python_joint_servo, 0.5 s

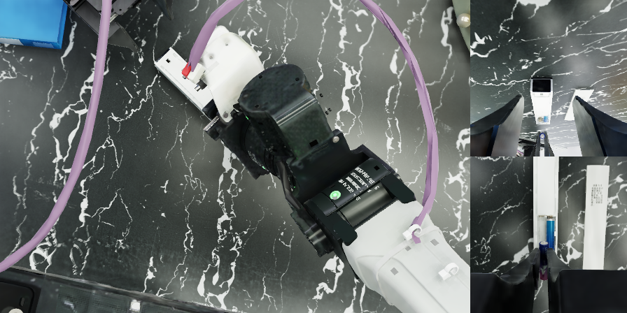R joints 47 98 55 -4 -7 -7, 274 17 61, 37 59 -72, 85 -53 0, 9. L joints -16 124 100 -69 6 -73, 368 152 54, -6 -10 -99, 86 -52 0, 51. Camera 143 -9 767, 13 3 -99, 22 -98 0
right.servo_j([0.826, 1.703, 0.968, -0.077, -0.129, -0.120])
right.gripper.move(0.009)
left.servo_j([-0.271, 2.161, 1.750, -1.201, 0.103, -1.270])
left.gripper.move(0.051)

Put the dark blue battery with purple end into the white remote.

right.servo_j([0.819, 1.702, 0.972, -0.065, -0.144, -0.126])
right.gripper.move(0.000)
left.servo_j([-0.272, 2.156, 1.749, -1.203, 0.104, -1.268])
left.gripper.move(0.052)
